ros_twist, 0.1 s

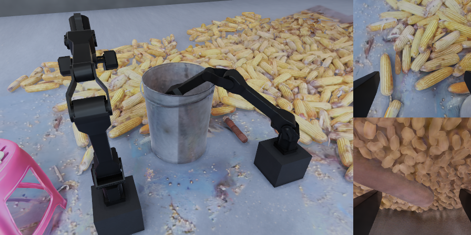R 288 -63 51, -2 -43 -90, 100 1 -2, 78. L 357 323 406, 76 -1 -65, -1 -100 1, 86. Camera -523 302 761, 78 -27 -57, -34 -94 -1

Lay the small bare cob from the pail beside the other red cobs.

right_twist: {linear: {x: 0.012, y: 0.034, z: 0.000}, angular: {x: 0.18, y: 0.04, z: 0.32}}
right_gripper: {position: 0.079}
left_twist: {linear: {x: 0.000, y: 0.000, z: 0.000}, angular: {x: 0.00, y: 0.00, z: 0.00}}
left_gripper: {position: 0.086}
